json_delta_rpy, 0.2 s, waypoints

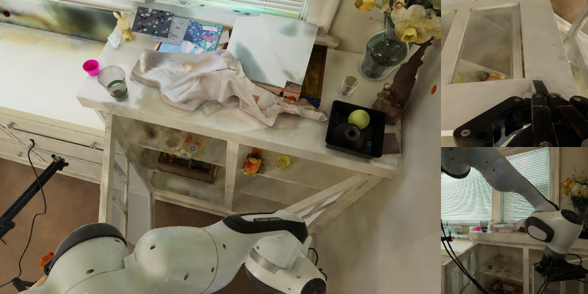R 622 -142 -130, 26 49 -83, -88 48 1, 0. Camera 385 -172 887, 32 31 -89, 69 -72 0

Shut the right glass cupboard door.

{"arm": {"position": {"x": 9.5, "y": 35.1, "z": -1.3}, "rotation": {"roll": 0.9, "pitch": -0.6, "yaw": -4.9}}}
